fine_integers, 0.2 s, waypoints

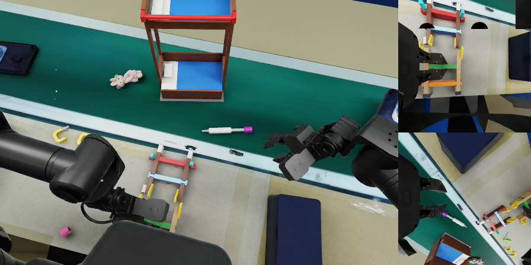R 443 -196 102, 9 31 -95, 56 77 31, 41. L 158 101 47, -1 -28 -96, -100 -5 2, 14. Camera 126 -43 881, 38 10 -92, 25 -97 0
44320,-19649,10247,-9377,-29446,-5142,4080,15837,10051,4732,21138,-20140,2738,1394

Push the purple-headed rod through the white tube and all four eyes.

49017,-18308,9889,-13565,-26961,-4343,4810,15626,10345,3360,21033,-20097,2519,0
